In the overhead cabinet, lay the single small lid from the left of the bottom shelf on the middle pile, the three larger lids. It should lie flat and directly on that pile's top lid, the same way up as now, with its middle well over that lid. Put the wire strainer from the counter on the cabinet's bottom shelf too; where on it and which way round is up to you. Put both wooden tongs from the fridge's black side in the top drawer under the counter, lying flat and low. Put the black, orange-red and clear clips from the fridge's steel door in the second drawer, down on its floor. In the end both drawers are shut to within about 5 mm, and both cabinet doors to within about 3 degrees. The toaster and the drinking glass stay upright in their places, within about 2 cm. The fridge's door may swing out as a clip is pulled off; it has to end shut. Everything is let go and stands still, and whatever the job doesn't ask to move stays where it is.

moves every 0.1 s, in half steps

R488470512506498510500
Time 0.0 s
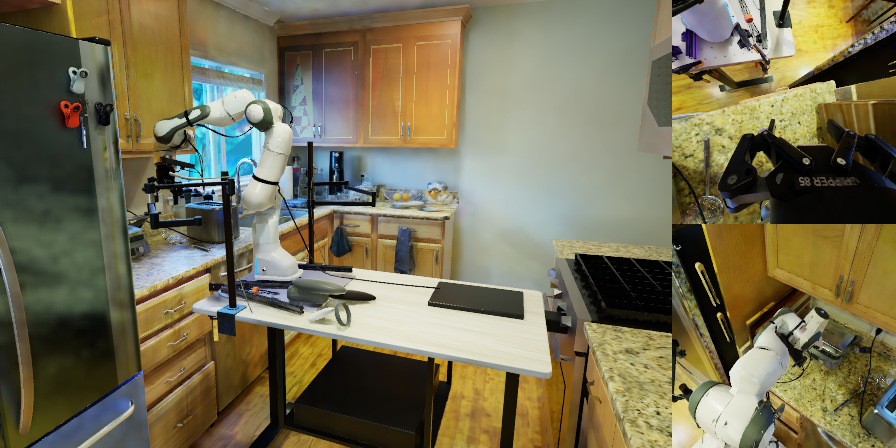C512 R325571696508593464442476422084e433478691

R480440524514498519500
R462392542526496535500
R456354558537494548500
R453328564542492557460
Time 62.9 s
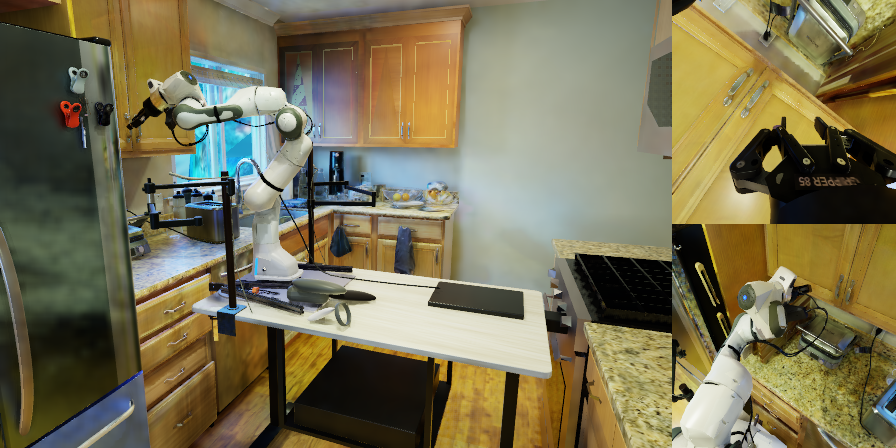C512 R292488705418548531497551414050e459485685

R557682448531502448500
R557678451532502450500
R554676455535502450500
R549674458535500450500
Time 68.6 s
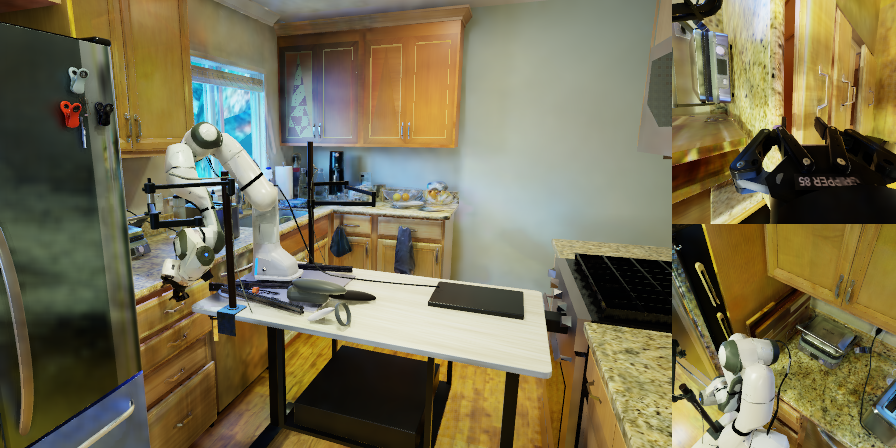C512 R334650653438558552557580479050e369506675

R464560529
R470560523
R473556514
R468548513
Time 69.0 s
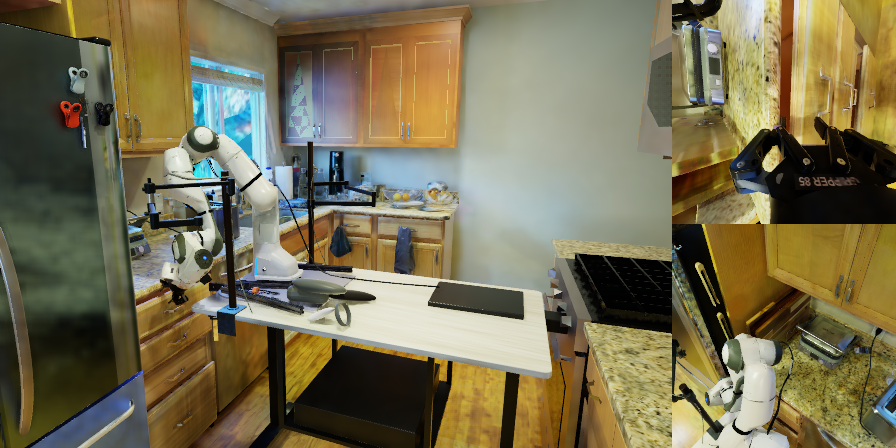C512 R332656657438560551558579479050e366509676

R469538510
R469528507
R482528502497504495500
R496530493493502485500
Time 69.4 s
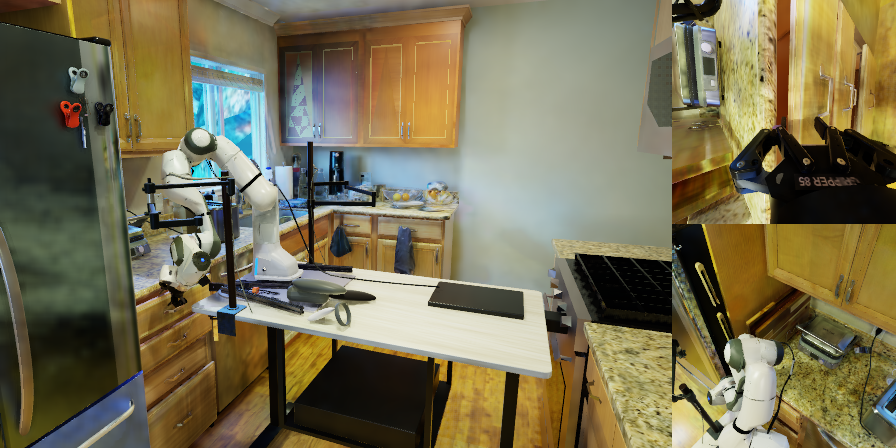C512 R331658658440561551559577477050e364510677

R523526484490504469500
R547518473488504453500
R579512464485506437500
R607510453480506425500
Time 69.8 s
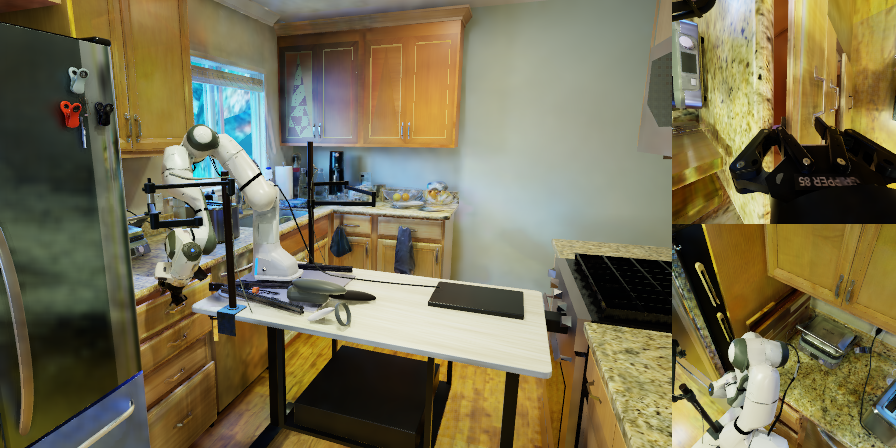C512 R334658657454573550572564473050e366507683

R622510446478506426500
R630510444479504431500
R621510449481502442500
R610512454483500449500
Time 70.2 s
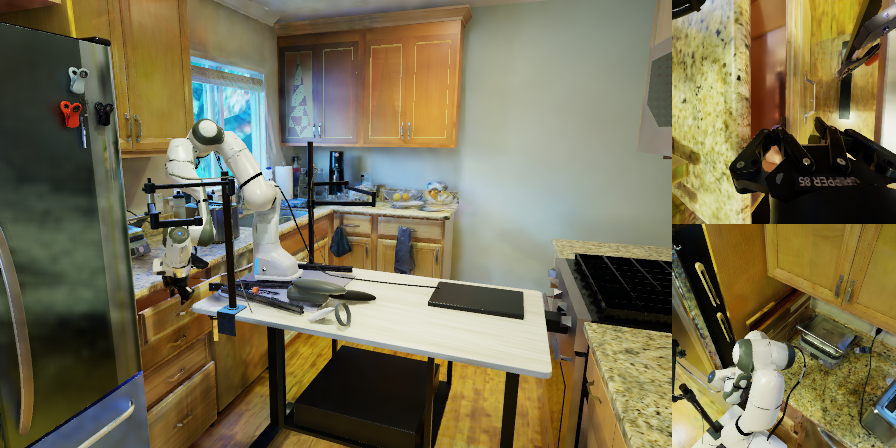C512 R347657651478587544586538467050e369502689

R592512462487500459500
R577510469488502465500
R556510477492502475500
R541510482494502483500
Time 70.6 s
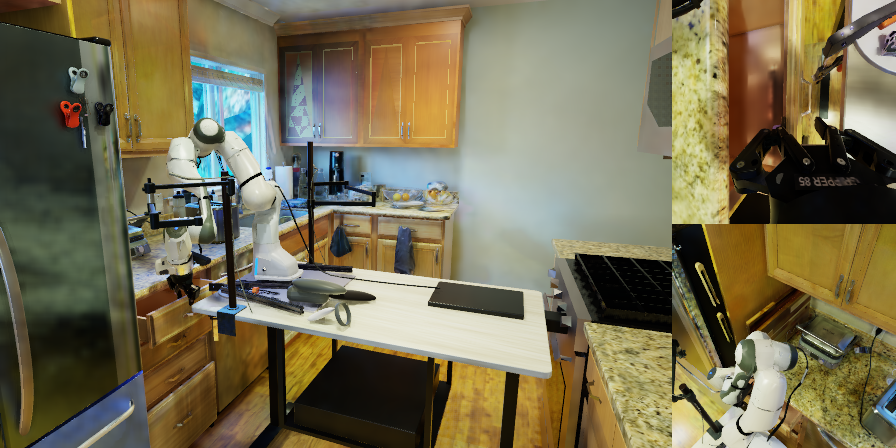C512 R355657648489591540590526466050e370502691

R529510487497502488500
R526510489498502489500
R526510489498502489500
R526510489498502489500
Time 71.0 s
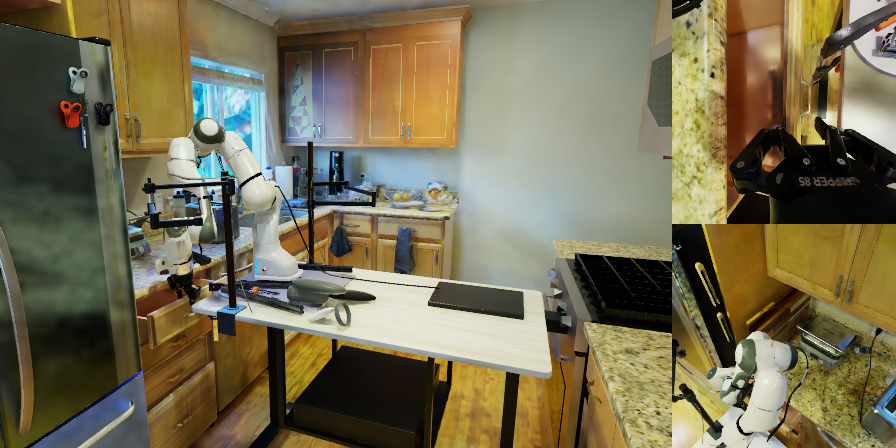C512 R356657648491591540591524466050e370502691

R523510488496502490500
R518510491498502492500
R515510493
R509510495
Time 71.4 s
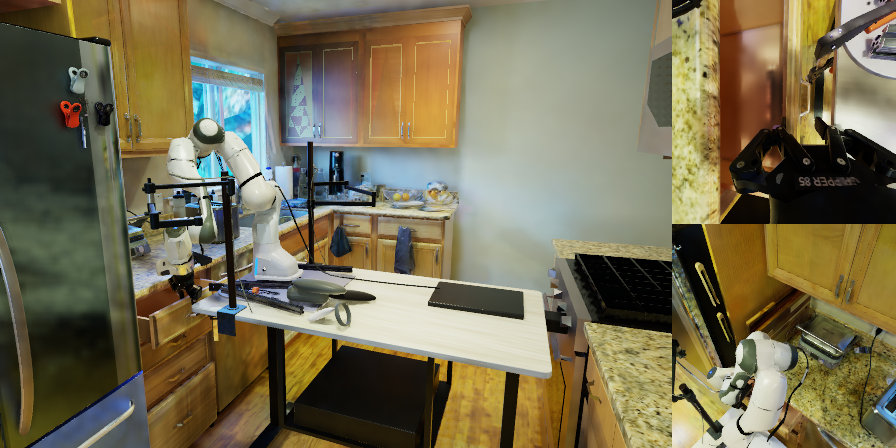C512 R358658647493592539591522465050e369502692

R505508497
R502506496
R499504498
R499504498
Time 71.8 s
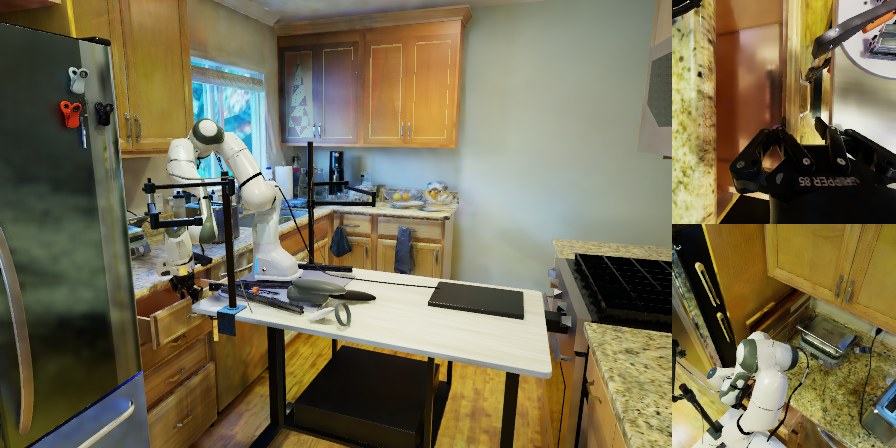C512 R359658647494592539591520465050e369503692

R496502498
R496502498
R494480499
R491458501
R481416495498512501500
R471380494499520503500
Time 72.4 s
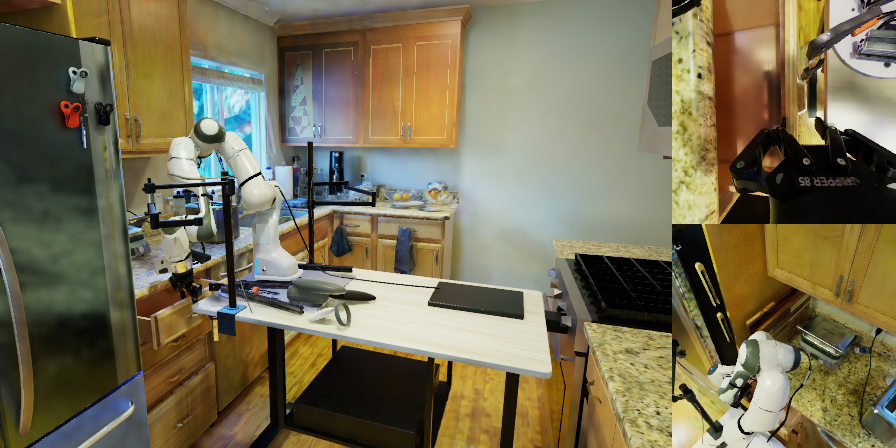C512 R360654645501593537590515460050e371501694

R458366486498544504500
R447368483499564506500
R440384483500578504500
R439396481499586503500
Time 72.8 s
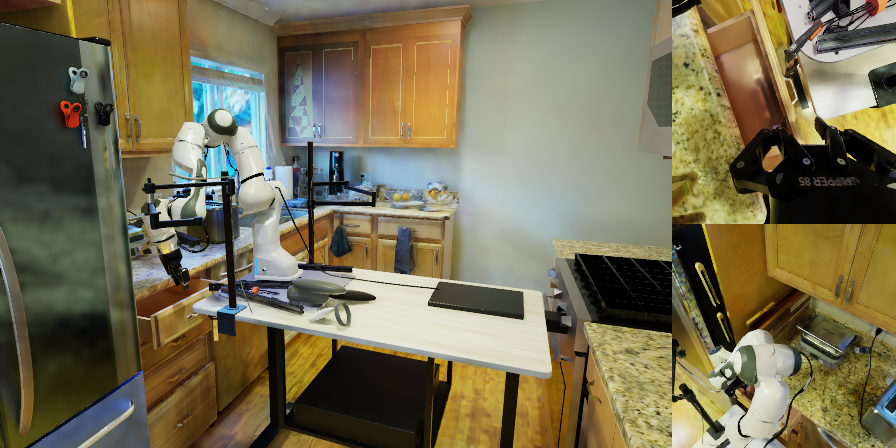C512 R357639639514594530576509436050e381492697

R444404478500588500500
R449410475500592500500
R454412474501594497500
R457414475501596497500
